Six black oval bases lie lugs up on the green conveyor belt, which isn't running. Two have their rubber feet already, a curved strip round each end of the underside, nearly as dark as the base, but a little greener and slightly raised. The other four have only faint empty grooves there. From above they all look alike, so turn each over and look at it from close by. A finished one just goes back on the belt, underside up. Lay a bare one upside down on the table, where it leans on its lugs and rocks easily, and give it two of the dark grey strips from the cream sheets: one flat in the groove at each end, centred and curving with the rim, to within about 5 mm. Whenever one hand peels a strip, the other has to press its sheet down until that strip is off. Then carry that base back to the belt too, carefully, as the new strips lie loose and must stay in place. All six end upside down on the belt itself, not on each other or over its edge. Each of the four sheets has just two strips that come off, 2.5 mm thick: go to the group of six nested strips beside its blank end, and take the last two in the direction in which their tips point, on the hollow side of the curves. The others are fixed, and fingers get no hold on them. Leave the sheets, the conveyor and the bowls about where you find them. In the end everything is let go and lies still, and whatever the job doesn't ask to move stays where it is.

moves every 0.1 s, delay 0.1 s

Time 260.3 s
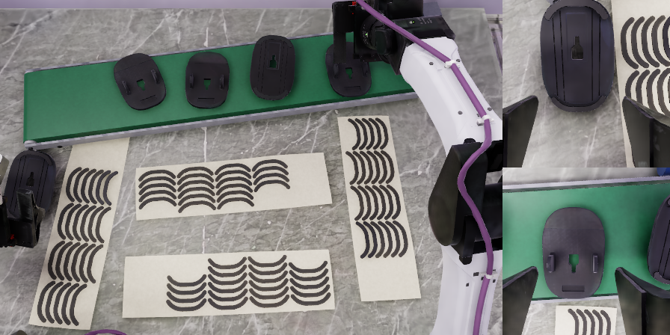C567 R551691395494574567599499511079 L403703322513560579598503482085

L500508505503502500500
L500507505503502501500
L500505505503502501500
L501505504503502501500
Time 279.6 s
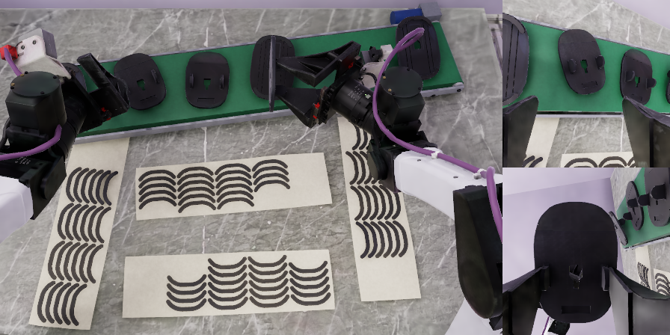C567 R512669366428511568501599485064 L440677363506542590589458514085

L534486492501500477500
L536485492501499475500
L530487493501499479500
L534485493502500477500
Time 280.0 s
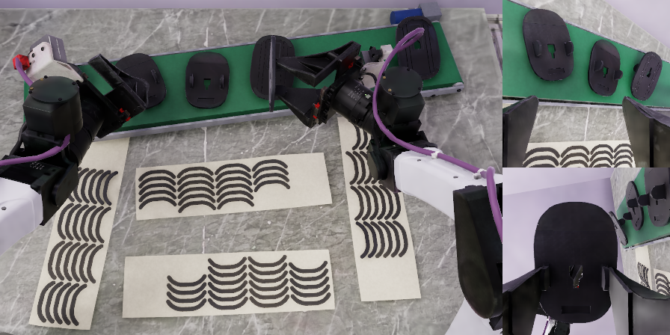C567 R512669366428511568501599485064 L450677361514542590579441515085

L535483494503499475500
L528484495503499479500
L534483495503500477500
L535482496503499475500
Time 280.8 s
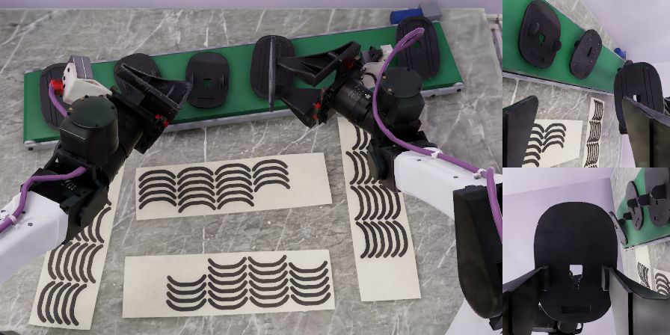C567 R512669366428511568501599485064 L471672356530533589551415514085

L531492498500498478500
L531490499501497476500
L524490500501496480500
L526492499501497480500
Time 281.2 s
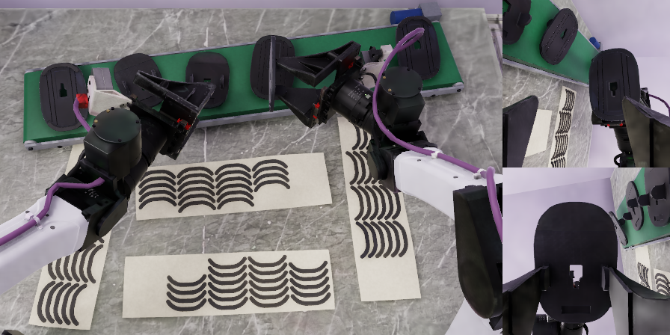C567 R512669366428511568501599485064 L482671353538527588533407515085

L522490501501496480500
L523490501502496480500
L515493501501497485500
L511492503501496488500
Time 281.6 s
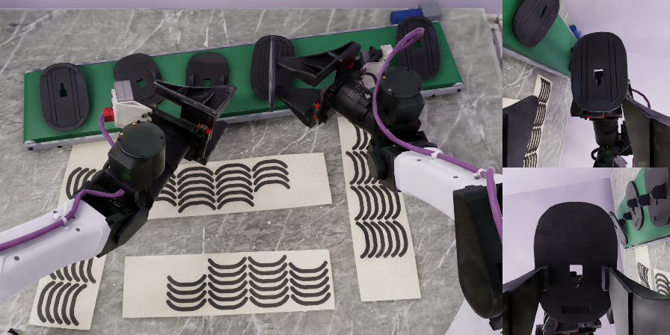C567 R512669366428511568501599485064 L491670352542522588517403516085

L508491504501496490500
L511493503501497491500
L511494503501498493500
L509492504502497493500
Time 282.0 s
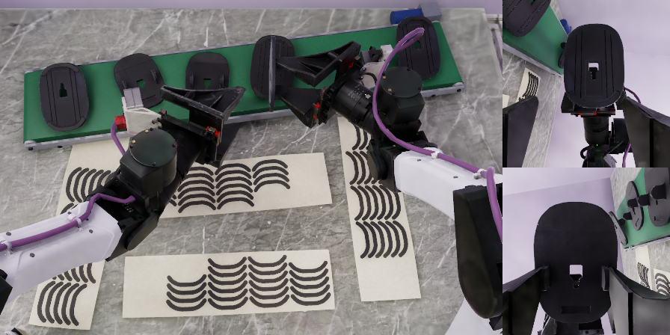C567 R512669366428511568501599485064 L495670351543519588509402517085

L508489505502497494500
L508488506503497494500
L509488506502497495500
L508487508503497496500
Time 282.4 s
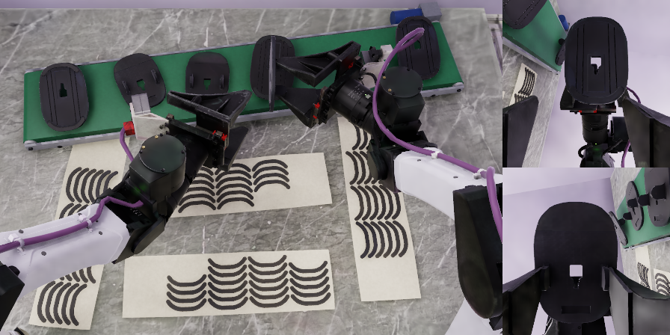C567 R512669366428511568501599485064 L497671350543518589506402518085

L506486508503498496500
L503486508503498497500
L501488507503498497500
L501488507502498497500
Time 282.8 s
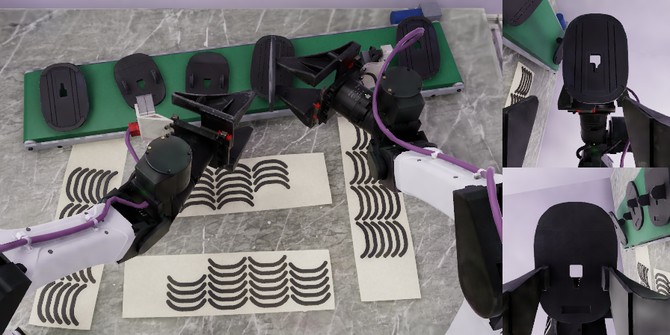C567 R512669366428511568501599485064 L499671350543517589504402517085

L501488507502498498500
L500489507502498498500
L500490506502498498500
L499496504
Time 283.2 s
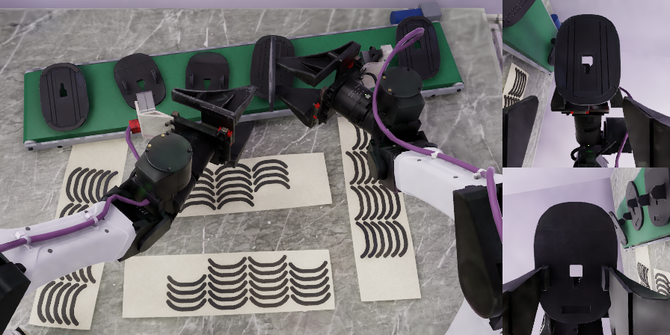C567 R512669366428511568501599485064 L499668351542515589502401516085

L499499503
hold
hold
hold
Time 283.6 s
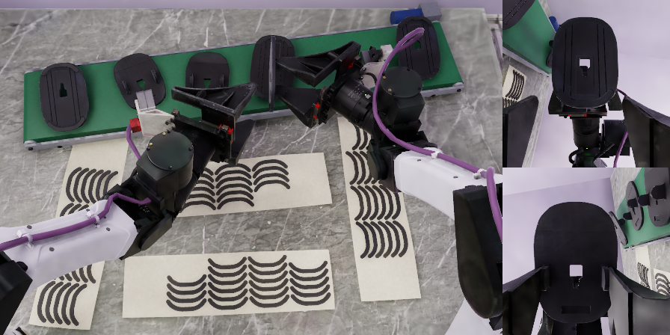C567 R512669366428511568501599485064 L499668352541515590502401516085

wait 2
L503499499500502500500
L506498498500503500500
L514498496499507501500
L520499495498510501500
L524502494497512502500
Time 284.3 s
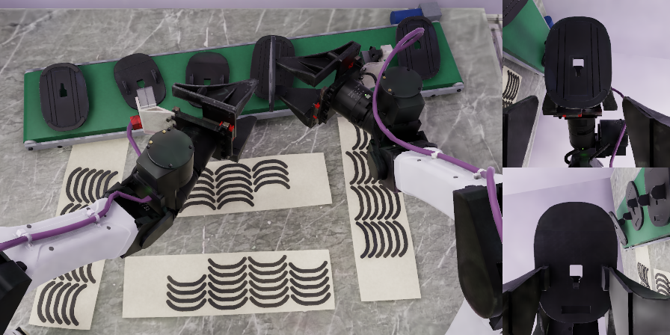C567 R512669366428511568501599485064 L500666352542513590500401514085

L524508492496513503500
L520513494496510504500
L515515496496507504500
L511515500497503504500
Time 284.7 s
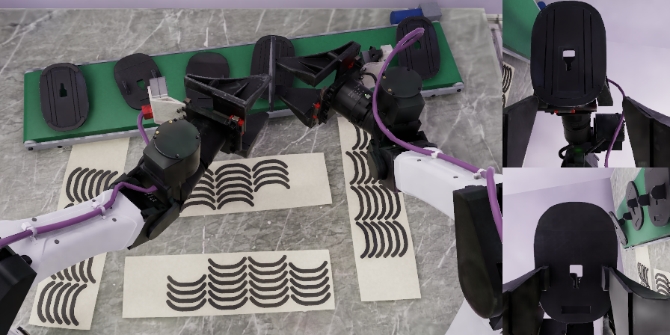C567 R512669366428511568501599485064 L505665353548513587501401514085

L508513503497500503500
L506511502498500503500
L505509502498499503500
L504507503498498502500
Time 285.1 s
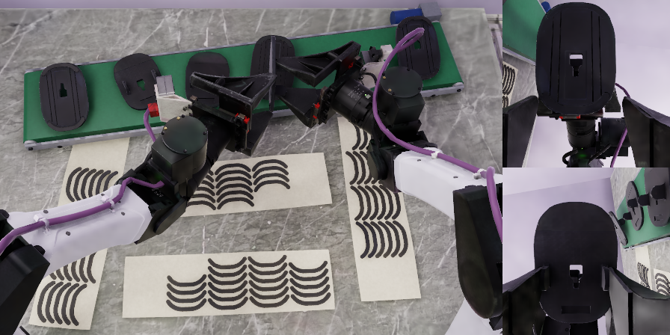C567 R512669366428511568501599485064 L507667355548514587502401516085

L503506505498498502500
L503507506498497502500
L502507506498497502500
L502506505498497502500
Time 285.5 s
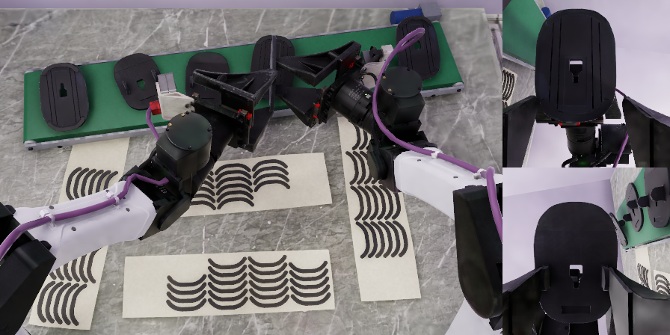C567 R513669367429511569501599485064 L507667357546515588502401516085

L502505503498497502500
L501504501498498502500
L501504500
L502504499
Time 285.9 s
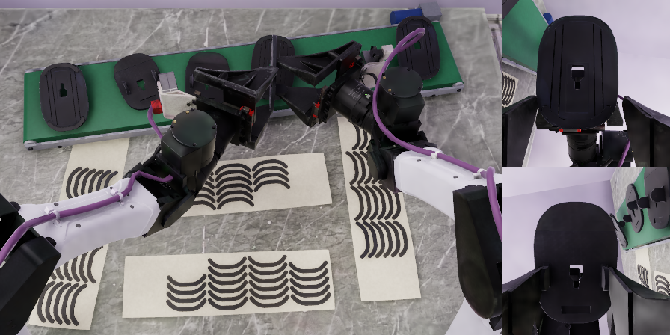C567 R513669367429511569501599485064 L507667358544515589502401516086

L502503499
L502503499
L501503498
L501503498
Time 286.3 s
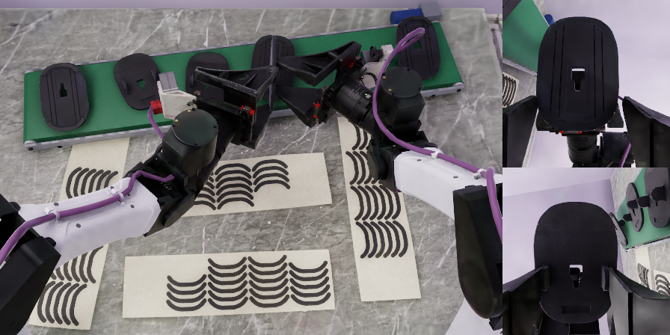C567 R513669367428511569501599485064 L507668359543516589502401517086

L501503498
L501503498
L501502498
L501502499
hold
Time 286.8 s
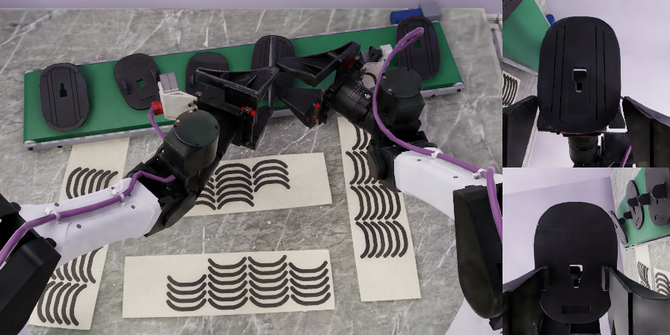C567 R512669366428511568501599485064 L507668358543517589503402517086

hold
hold
L500501499500501500480
L500500500500501500480
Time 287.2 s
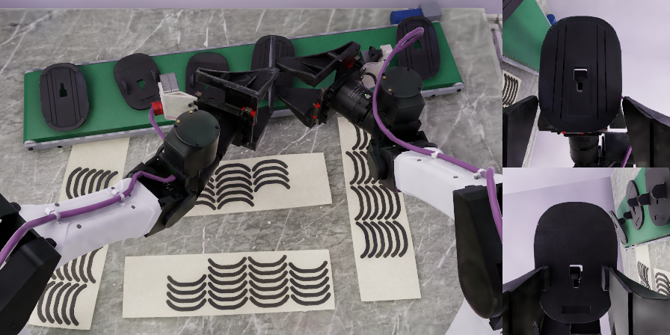C567 R512669366428511568501599485064 L507668358543517589503402517086

L500500499500501500485
L500500500500500500486
R500500500500500500523 L499500500500500500486
R500500500500500500523
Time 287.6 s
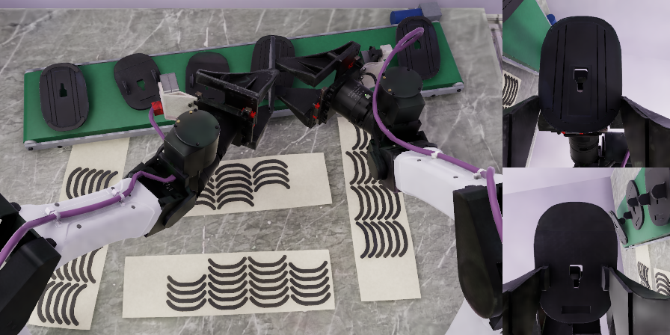C567 R512669366428511568501599485065 L507668358543517589503402517080

R500500500499500500520
hold
R504500499
R507499498
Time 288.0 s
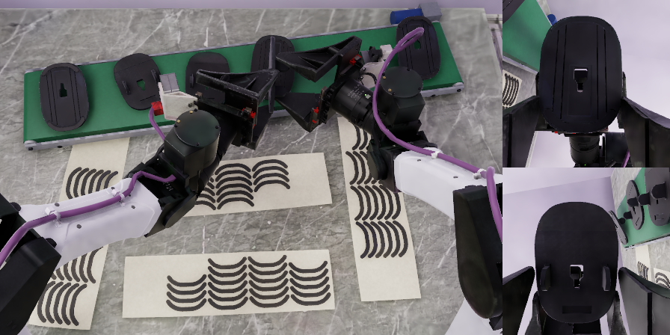C567 R512669366428511568501599485086 L507668358543517589503402518080

R517499496 L498499500
R524499492 L496499500
R522499487503499497500 L489499499
R514494483508498495500 L483499497500500502490
R490492477514495490500 L470499491498500506490
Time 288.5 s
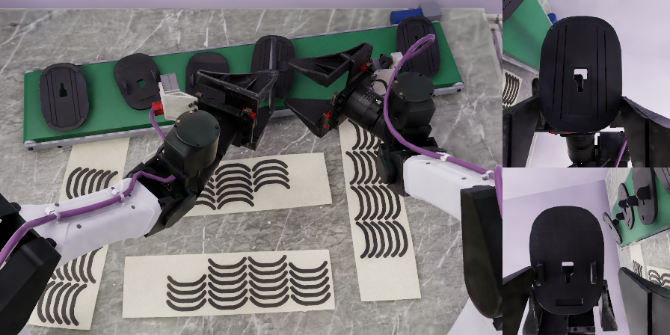C567 R518672365429514569502598482086 L507669358543518588504402518080

R474494474518494487500 L460494487498499510490
R473495478516494488500 L466488487499500509490
R471498480516495488500 L466490484498500512490
R476499485517497488500 L465501481496501516490
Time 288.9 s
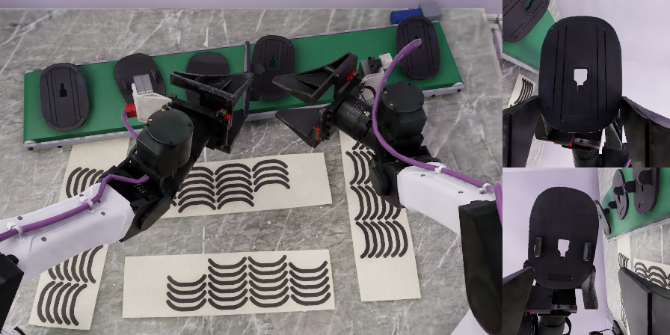C567 R511673358425514565513599494086 L496668357539522589508403521080

R476500486517498488500 L461512478493501520490
R472499483518498487500 L457513476492501521490
R471498483519498487500 L454513477492500522490
R473497484519498487500 L455517476492501522490
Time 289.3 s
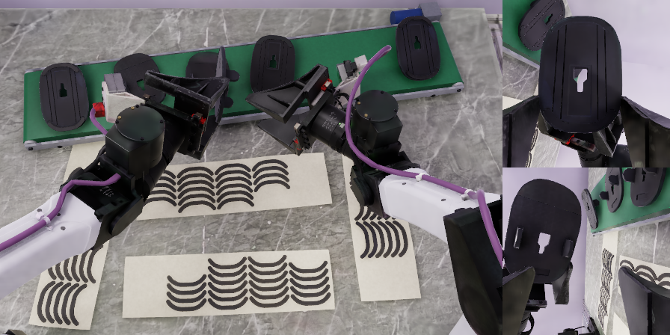C567 R502676353424516563525597506086 L485667352535531588521405525080

R473497485520498487460 L454520475491501523490
R473498486519498487460 L454523474490501524490
R474499486519499487460 L455523474490501524490
R473499486519498487460 L455523473490501523490
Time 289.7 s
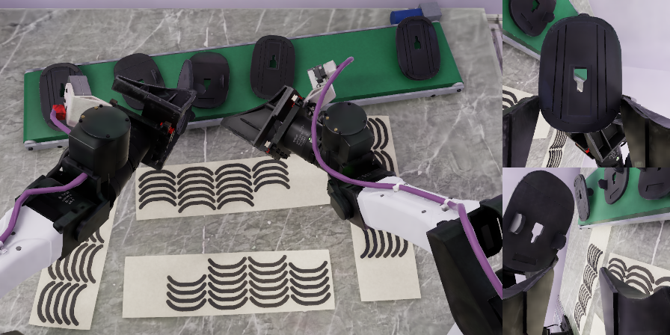C567 R491678348422517561537590522045 L472668348527542587537412531080

R473500487519499487460 L454524472490501523490
R473501489518499487474 L454524473489501523490
R472502490518499487500 L453523473489501523490
R471502491518499487500 L453523473489501523490
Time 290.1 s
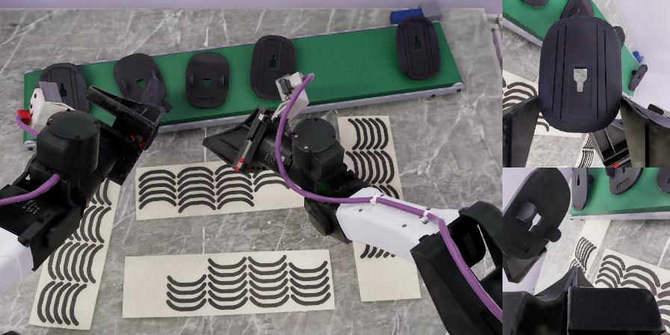C567 R482680342422518559546581537000 L459671342517552584551423537080

R471503493517499487500 L454522473490502523490
R470505493517499487500 L454522472490502523490
R469506493517499486500 L454523472490502523490
R470506493517499486500 L454523472489501523490
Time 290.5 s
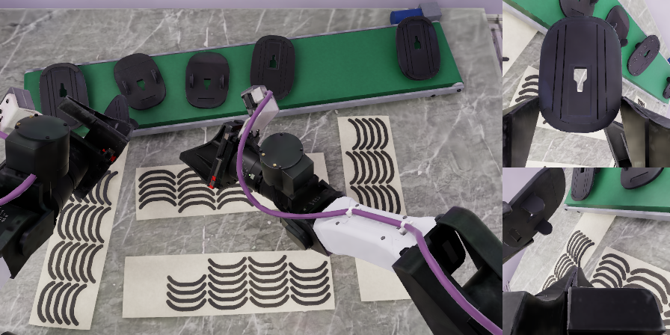C567 R472682336421519558554568550000 L445674337507559580564435542080

R469506493517498486500 L453523472489501523490
R470505492517498487500 L451523473489500524490
R470506493517499487500 L450523473490500524490
R470507492516499487500 L450522473490500524490
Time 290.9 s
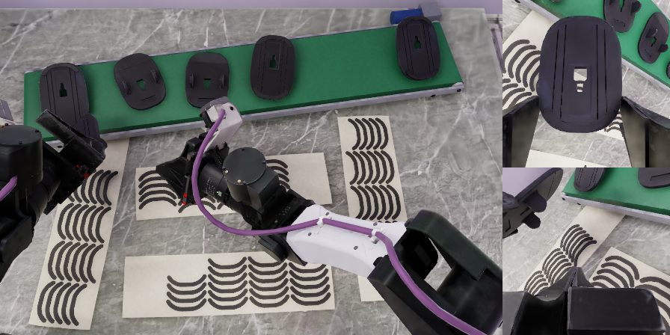C567 R462685332421521557559552562000 L433678331495565576573451547080

R469506491516499487500 L450522473490500524490
R469506492516499487500 L451520474490500524490
R469506492517499486500 L451522474489500523490
R469507491517498486500 L452523475489500523490
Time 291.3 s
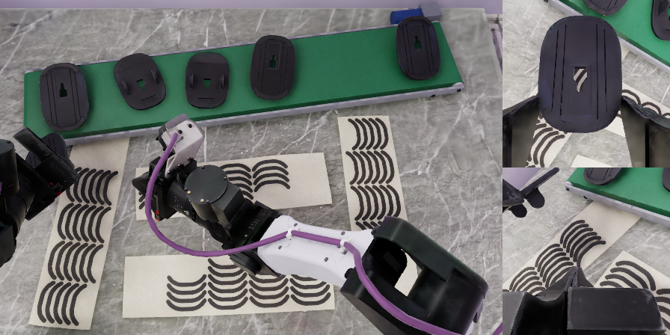C567 R452688327421523557561535571000 L419683325482567572580468550080

R470508491517498486500 L453523475490500523490
R469510490517498486500 L458526478491501521490
R469510490517499486500 L463525483493501519490
R472509491515499487500 L469521489495501516490
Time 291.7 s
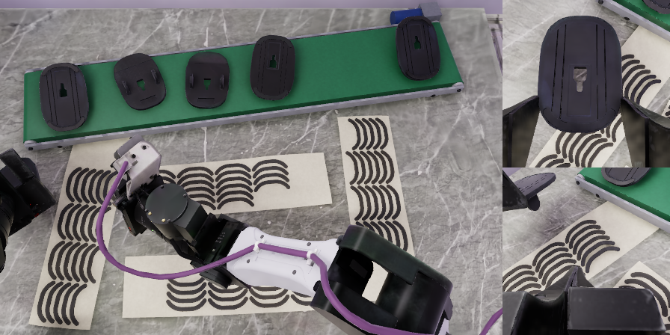C567 R442692323421525556561516578000 L406691319470570565583487553080

R479510494512500489500 L478519494498501513490
R486510498510501492500 L485517498500501510490
R491510502508501494500 L489516500501501508490
R492508502506501496500 L490512501501500506490
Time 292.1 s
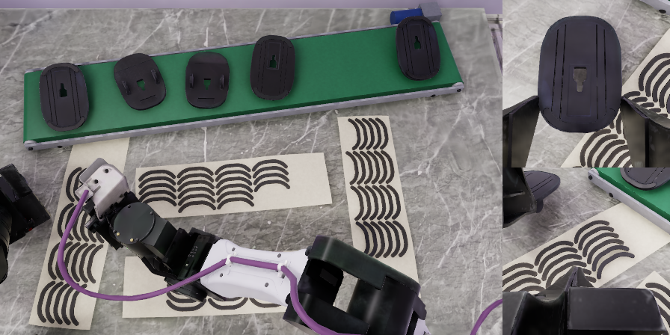C567 R435696319423528557559501580000 L401698316465570563585496553080

R492502502505501498500 L491507502501499505490
R492497502504501500500 L492507501500499504490
R493496502503501501500 L493509500500499504490
R494497502 L494512498499499504490
